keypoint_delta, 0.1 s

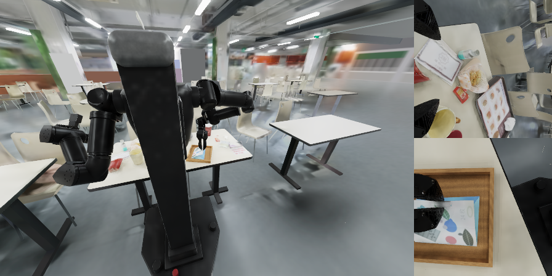R -37 637 934, 0 100 -1, -99 0 11, 9. L -717 466 788, 10 58 81, 99 2 -14, 92. Camera 708, 0 49 87, 100 0 0

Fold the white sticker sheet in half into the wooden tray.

R505507500492500500509500498
